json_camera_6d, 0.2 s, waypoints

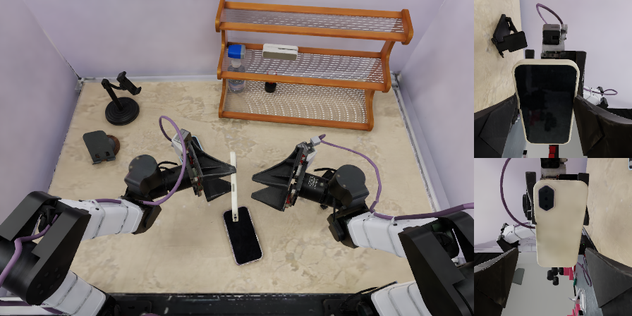R 47 61 661, -94 -29 19, 2 50 87, 92. L -16 42 687, 94 -30 18, 0 -52 -85, 76. Camera 802, -2 -48 -88
{"right": {"position": [0.047, 0.061, 0.661], "rotation": [0.352, -0.817, 0.457, 0.024, 0.495, 0.868], "gripper": 0.092}, "left": {"position": [-0.016, 0.042, 0.687], "rotation": [-0.350, -0.801, 0.486, 0.003, -0.520, -0.854], "gripper": 0.076}}

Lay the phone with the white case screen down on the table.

{"right": {"position": [0.047, 0.061, 0.661], "rotation": [0.352, -0.818, 0.455, 0.023, 0.493, 0.870], "gripper": 0.092}, "left": {"position": [-0.014, 0.038, 0.677], "rotation": [-0.343, -0.812, 0.472, -0.016, -0.497, -0.868], "gripper": 0.050}}
